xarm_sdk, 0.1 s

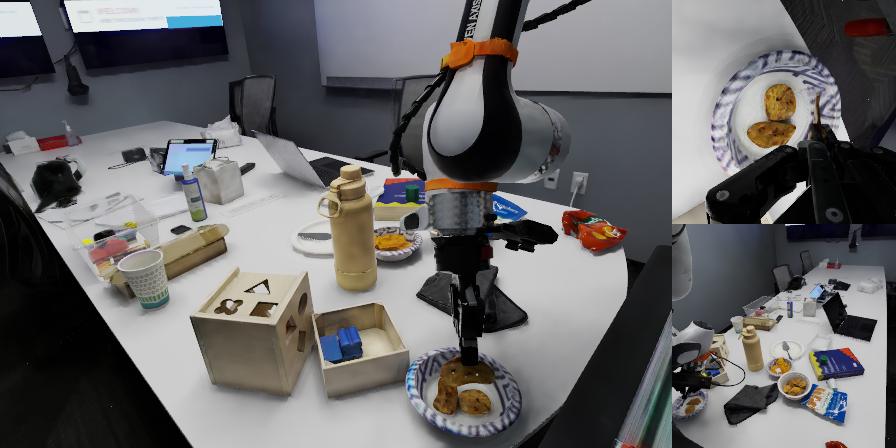R 252 180 89, -33 35 -88, -55 69 47, 6. Camera 65 546 484, 69 -59 -43, -68 -73 -10
arm.set_servo_cartesian([251.6, 179.5, 88.5, 151.7, -1.9, -140.2])
arm.set_gripper_position(55)

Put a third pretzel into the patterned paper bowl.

arm.set_servo_cartesian([261.1, 184.1, 59.2, 151.6, -0.1, -140.2])
arm.set_gripper_position(57)
